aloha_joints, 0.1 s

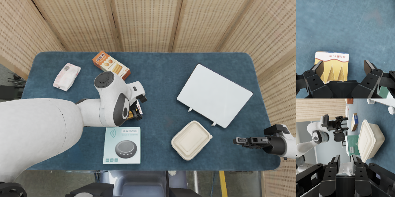R joints 58 -72 -114 -123 -1 94 -70, 327 -415 148, 8 99 -11, -8 -10 -99, 24. L joints 4 14 -26 -141 -22 158 16, 463 40 81, 2 -26 -96, -88 -46 11, 79. Camera 225 -23 839, 37 1 -93, 6 -100 1
[0.078, 0.236, -0.452, -2.454, -0.386, 2.752, 0.286, 0.93, 1.017, -1.253, -1.990, -2.146, -0.023, 1.634, -1.229, 0.28]

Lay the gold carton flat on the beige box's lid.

[0.194, 0.197, -0.481, -2.455, -0.476, 2.664, 0.496, 1.00, 1.013, -1.258, -1.994, -2.146, -0.021, 1.638, -1.235, 0.28]
